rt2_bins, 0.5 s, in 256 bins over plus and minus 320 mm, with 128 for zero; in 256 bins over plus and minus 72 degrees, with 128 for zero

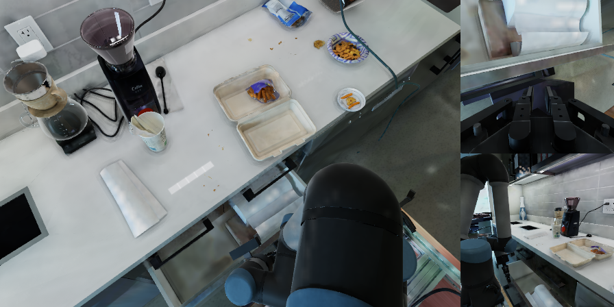R 170 158 -163, 3 -50 -86, -22 -85 48, 18. Camera 159 336 841, 34 -29 -90, -64 -77 0

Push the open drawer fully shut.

0 131 127 118 128 128 128 201
